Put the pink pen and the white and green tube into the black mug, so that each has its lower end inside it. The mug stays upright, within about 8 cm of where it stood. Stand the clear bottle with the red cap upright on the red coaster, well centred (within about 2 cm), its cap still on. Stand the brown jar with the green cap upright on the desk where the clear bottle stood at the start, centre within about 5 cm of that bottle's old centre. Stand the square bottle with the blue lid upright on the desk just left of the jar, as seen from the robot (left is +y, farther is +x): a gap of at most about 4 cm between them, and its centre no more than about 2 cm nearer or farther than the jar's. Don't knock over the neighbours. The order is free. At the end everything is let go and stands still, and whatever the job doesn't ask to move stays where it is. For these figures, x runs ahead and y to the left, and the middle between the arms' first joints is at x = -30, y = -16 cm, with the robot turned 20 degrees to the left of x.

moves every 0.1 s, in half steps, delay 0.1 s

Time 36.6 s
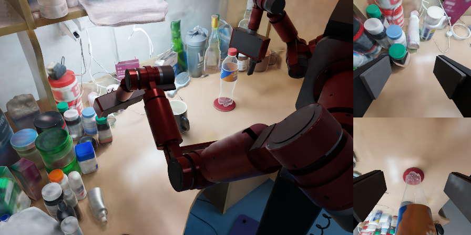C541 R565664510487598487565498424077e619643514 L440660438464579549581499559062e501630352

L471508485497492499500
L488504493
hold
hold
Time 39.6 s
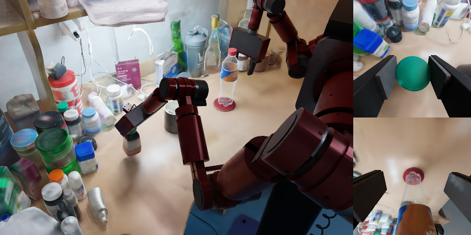C541 R565664510487598487565498424077e619643514 L463664420451580536560500580042e519647346

L588526444499486498500
L565534460501490497500
L537534476
L518532491
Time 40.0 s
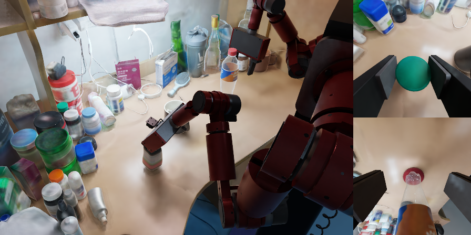C541 R565664510487598487565498424077e619643514 L477670412449580532553500585042e530655341

L505518497
L501506497e513502501
Le509502503
hold
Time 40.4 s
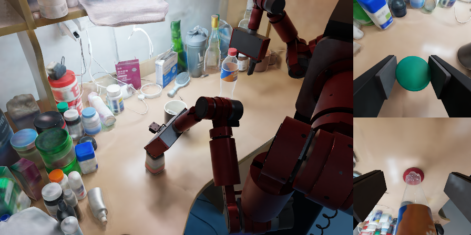C541 R565664510487598487565498424077e619643514 L477672411449580532553500585042e533656339

hold
hold
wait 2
L500498500500500500516
L500498500500500500516
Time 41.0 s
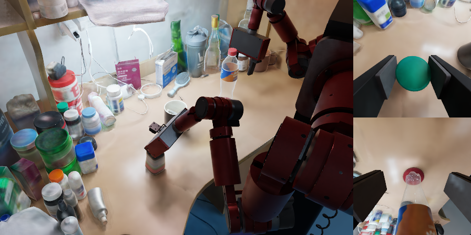C541 R565664510487598487565498424077e619643514 L477672411449580532553500585052e533656339

L500498500500500500506
hold
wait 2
L496486501500498500500
L494472502
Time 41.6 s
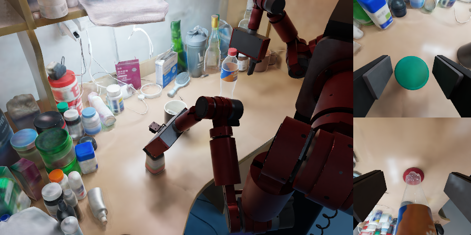C541 R565664510487598487565498424077e619643514 L477671411449580531552500585059e532655341

L473458503501486502508
L453450505501476502508
L422474508502462503507
L396502509502448506500
